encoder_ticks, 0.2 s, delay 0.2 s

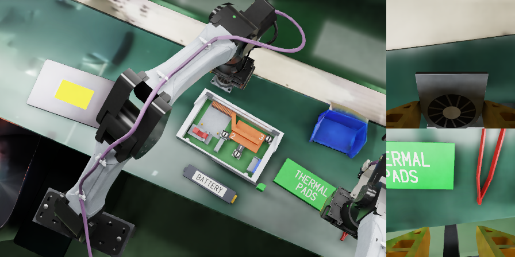R joints -8 80 56 -66 0 0, 220 -262 102, 0 0 -100, -14 -99 0, 36. L joints -21 132 114 -69 0 -14, 427 69 64, 3 -1 -100, -12 -99 0, 49. Camera 57 -7 1064, 22 9 -97, 39 -92 0
1954,2957,2682,1302,2048,2043,36,1810,3554,3342,1258,2046,1893,49

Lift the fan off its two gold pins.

1954,2957,2682,1302,2048,2043,36,1814,3594,3312,1301,2052,1902,39
